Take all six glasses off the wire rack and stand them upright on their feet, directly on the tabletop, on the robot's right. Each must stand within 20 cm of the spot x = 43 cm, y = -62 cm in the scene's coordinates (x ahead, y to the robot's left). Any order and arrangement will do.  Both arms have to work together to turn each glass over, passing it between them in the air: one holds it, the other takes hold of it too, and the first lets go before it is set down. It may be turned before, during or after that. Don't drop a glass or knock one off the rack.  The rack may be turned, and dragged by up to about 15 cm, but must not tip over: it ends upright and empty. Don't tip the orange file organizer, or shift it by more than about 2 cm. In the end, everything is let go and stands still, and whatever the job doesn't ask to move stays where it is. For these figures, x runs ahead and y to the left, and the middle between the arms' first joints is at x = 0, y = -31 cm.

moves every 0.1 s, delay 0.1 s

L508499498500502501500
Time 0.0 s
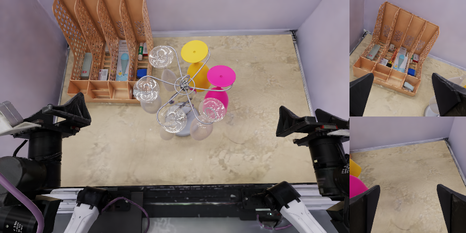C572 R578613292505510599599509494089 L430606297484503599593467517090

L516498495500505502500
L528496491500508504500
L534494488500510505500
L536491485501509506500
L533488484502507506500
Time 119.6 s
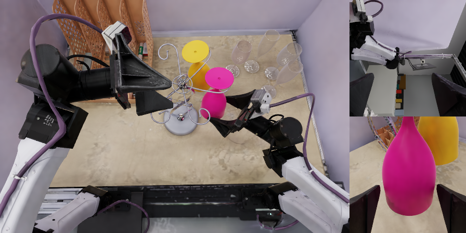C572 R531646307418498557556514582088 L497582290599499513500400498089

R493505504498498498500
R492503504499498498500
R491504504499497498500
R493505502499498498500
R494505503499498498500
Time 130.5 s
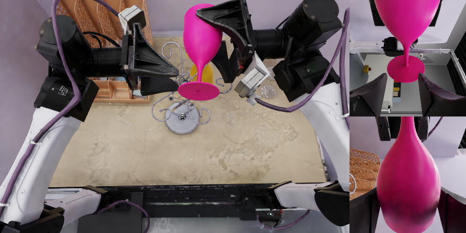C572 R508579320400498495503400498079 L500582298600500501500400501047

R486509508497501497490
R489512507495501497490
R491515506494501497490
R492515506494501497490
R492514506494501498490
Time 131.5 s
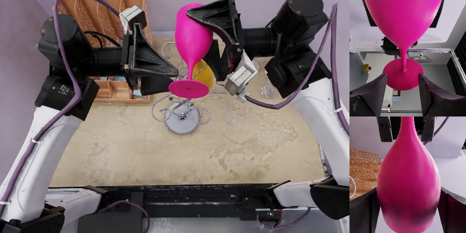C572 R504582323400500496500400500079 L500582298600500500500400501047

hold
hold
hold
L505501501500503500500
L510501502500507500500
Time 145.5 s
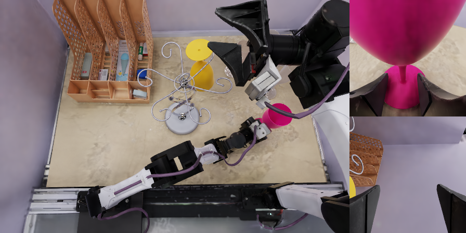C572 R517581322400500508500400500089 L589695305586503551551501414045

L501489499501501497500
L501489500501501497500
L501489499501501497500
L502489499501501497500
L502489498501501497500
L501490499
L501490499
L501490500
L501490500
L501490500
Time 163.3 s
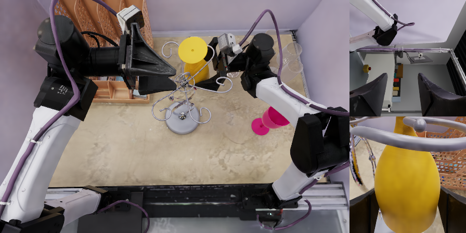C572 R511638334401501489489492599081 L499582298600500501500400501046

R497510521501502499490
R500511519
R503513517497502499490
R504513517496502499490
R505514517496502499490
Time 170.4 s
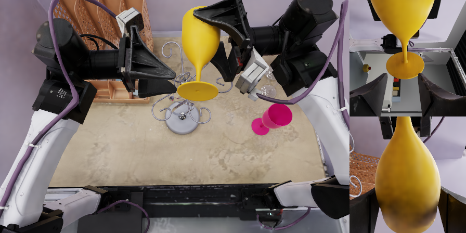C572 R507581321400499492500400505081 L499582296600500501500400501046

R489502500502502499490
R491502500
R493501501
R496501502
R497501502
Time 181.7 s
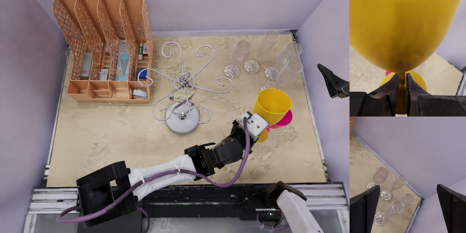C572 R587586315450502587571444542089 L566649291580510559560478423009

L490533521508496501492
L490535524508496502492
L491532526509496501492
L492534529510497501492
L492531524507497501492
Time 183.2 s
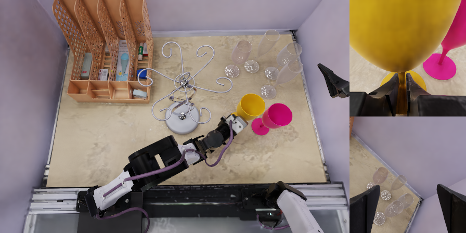C572 R587586315450501587571443542089 L564686311576503564564500423009

L498507507502499497492
L498506507502499497492
L498504507502499497492
L498505507
L498506506
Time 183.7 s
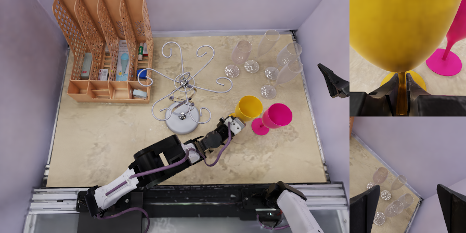C572 R587586315450501587571443542089 L564690311576502564564501424009

L498506506
L497505506
L497503506
L497501506
L497501506
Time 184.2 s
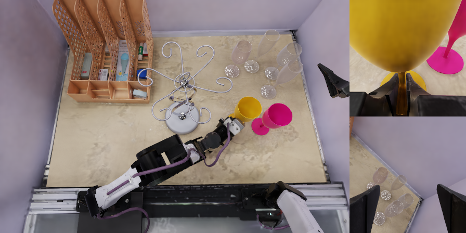C572 R587586315450501587571443542089 L564692311576501565564501424009

L497501506
L497501506
L497501505
L497501504
L498501502
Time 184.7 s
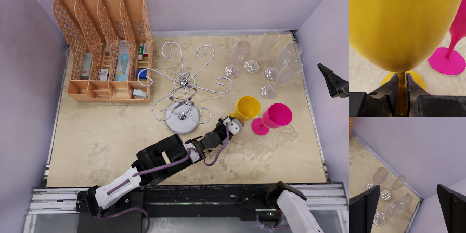C572 R587586315450501587571443542089 L564692312576500565565501424009

hold
hold
hold
L500500499499501500538
L500499499499501500538
L500500499499501500534
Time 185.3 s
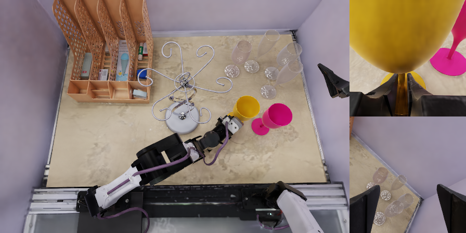C572 R587586315450501587571443542089 L563692313576500565565501424028

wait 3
L499498500
L499497500
L498495498
L496493497
L492490493499500502500
L488487490498500502500
L481480483498499502500
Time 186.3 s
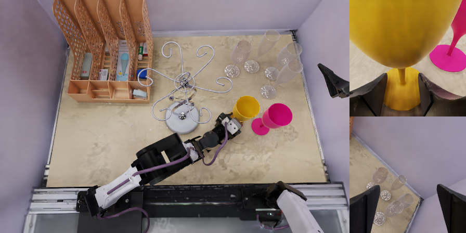C572 R587586315450501587571443542089 L562694312576502564564501424046

L476473478498499501500
L474471475497499502500
L477471477496499502500
L483474478496500502500
L487481480496500503500
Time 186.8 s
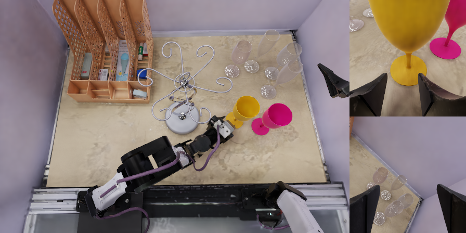C572 R587586315450501587571443542089 L552687306576506565565501424046

L490490483496500504500
L487493481496499505500
L483491478495499506500
L485491481496499505500
L492490487497499503500
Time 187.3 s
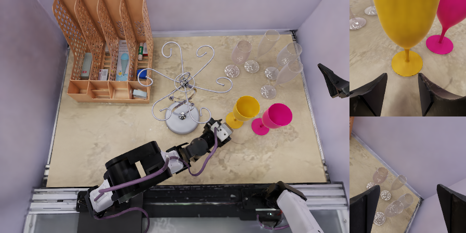C572 R587585315450501587571443542089 L548682301576511564564501423046

L496495492
L496504493497499503500
L497504493498499503500
L497502493498500502500
L498500493
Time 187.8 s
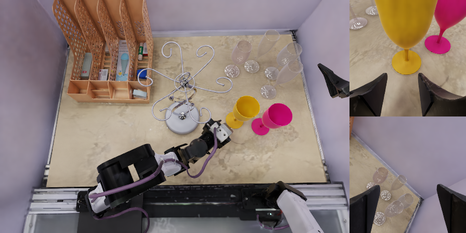C572 R587586315450501587571443542089 L546680300575513564565501424046

L499497495
L500496498
L500497500
hold
hold
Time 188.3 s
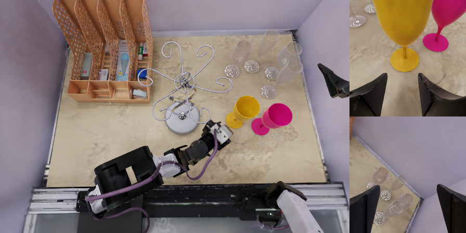C572 R587586315450501587571443542089 L546680299575514564565501424046

hold
hold
hold
hold
hold
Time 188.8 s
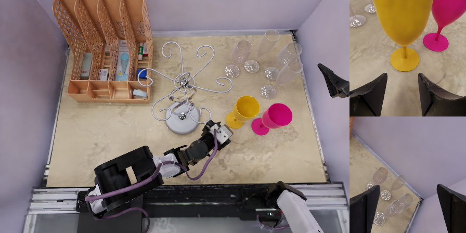C572 R587586315450501587571443542089 L546680299575514564565501424046

hold
hold
hold
hold
hold
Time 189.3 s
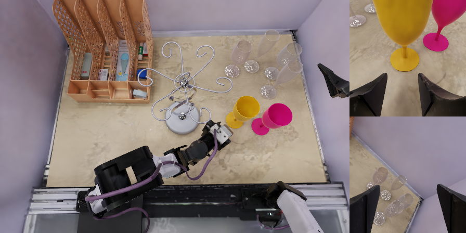C572 R587586315450501587571443542089 L546680299575514564565501424046

done
